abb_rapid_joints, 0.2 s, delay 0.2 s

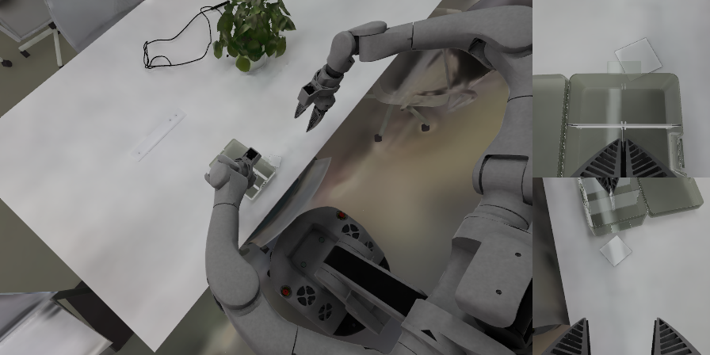R joints 76 -62 -143 -100 50 -28 50, 511 -274 176, 8 30 -95, 97 -25 0, 60. L joints -36 20 110 -72 -48 34 -44, 552 -23 51, 1 -33 -94, -100 -1 0, 1. Camera 308 199 1093, 18 -23 -96, -78 -63 0
T_ROB_R: MoveAbsJ [75.6,-62.2,-143.5,-100.1,50.2,-28.3,50.2], vmax, fine, tool0;
T_ROB_R: g_MoveTo 60.1;
T_ROB_L: MoveAbsJ [-35.8,20.2,110.5,-71.5,-48.3,34.0,-43.7], vmax, fine, tool0;
T_ROB_L: g_MoveTo 0.5;

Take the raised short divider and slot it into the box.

T_ROB_R: g_MoveTo 61.2;
T_ROB_L: MoveAbsJ [-35.3,20.1,110.6,-71.1,-48.0,33.6,-43.2], vmax, fine, tool0;
T_ROB_L: g_MoveTo 0.0;
